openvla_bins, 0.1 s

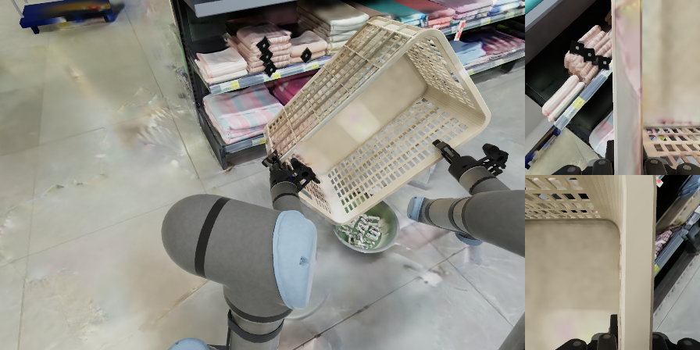R 598 -102 930, -9 -62 78, 73 49 48, 19. L 48 -63 899, -8 -64 76, 73 49 48, 21. Camera 1107, -1 -66 -75

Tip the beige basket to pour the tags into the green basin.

124 128 129 124 128 127 0 124 129 127 125 128 127 1
